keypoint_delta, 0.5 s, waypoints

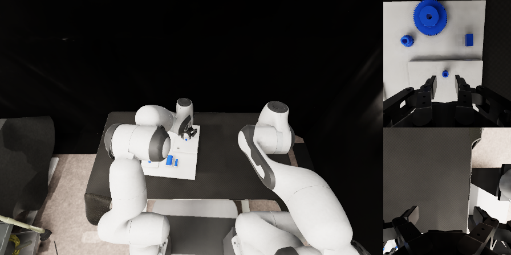R 293 894 474, -1 100 -3, -1 -3 -100, 85. L -32 1131 721, 1 100 2, 100 -1 -10, 30. Camera 1202, 0 82 57, 100 0 0

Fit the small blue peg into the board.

L501507506494500498503499497
